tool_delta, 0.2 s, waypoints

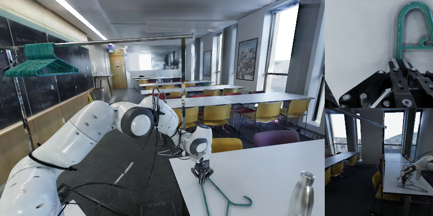R 203 657 786, -2 100 -1, 100 2 -9, 8. Camera 670, -1 25 97, 100 4 0

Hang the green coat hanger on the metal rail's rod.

R499497469500500500492
